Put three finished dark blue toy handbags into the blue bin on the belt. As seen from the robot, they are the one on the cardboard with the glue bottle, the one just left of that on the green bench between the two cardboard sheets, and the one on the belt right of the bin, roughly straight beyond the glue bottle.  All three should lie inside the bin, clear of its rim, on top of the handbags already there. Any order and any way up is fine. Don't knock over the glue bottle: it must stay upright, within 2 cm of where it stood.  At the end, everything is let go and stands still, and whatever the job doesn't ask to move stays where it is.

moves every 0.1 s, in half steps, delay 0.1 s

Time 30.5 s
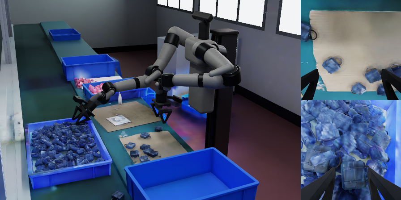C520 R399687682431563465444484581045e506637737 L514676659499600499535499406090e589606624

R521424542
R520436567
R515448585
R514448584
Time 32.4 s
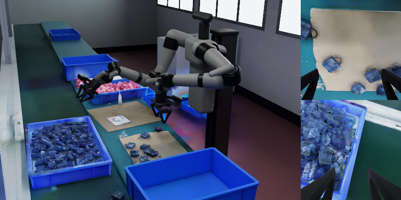C520 R402665702430563465444483581045e509648752 L513676660499600499539500408090e589607624

L488522545518468496500e499530504
L489524553521464495500e500534506
L488526555522460493500e500538506
L488528555524456492500e501540509
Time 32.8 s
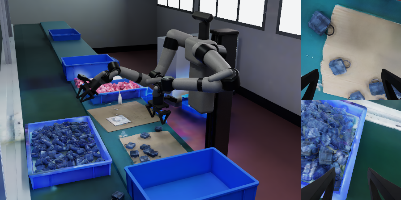C520 R402665702430563465444483581045e509648752 L510680667500600510560508420090e589612625

L491528554523452489500e502542511
L495530554522452487500e502542511
L499530553523454485500e501542513
L502528548521456484500e503540514
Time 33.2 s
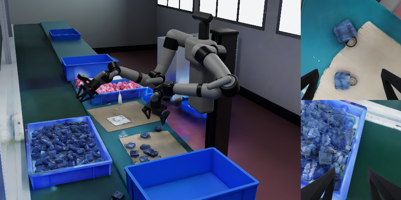C520 R402665702430563465444483581045e509648752 L508686676502597524584512447090e589620627

L504526542517458483500e503536514
L507524539515462482500e503534514
L509522533513468483500e504530512
L510518529511474487500e505524510
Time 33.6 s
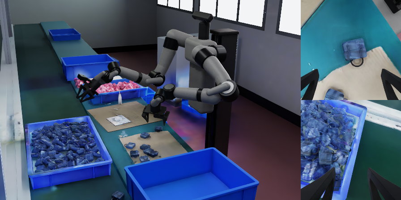C520 R402665702430563465444483581045e509648752 L509691683504594535596505474090e589626629

L511514523508480490500e504518508
L507508515507488494500e502510505
L503502510503494497500e501506503
L500500506
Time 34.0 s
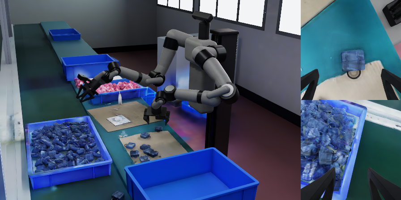C520 R402665702430563465444483581045e509648752 L510693686506592540599500486090e590629630

L500500504
L502502505
L503502503
L503502503
